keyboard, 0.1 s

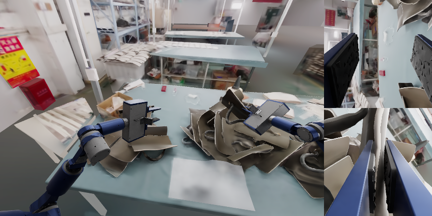R 457 438 561, -2 39 92, 65 -69 31, 5. L -23 398 472, 64 34 69, -11 93 -35, 46. Base. Camera 753, 0 61 79, 100 -1 0

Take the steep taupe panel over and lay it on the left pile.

R> r2 x5 L> r4 w2
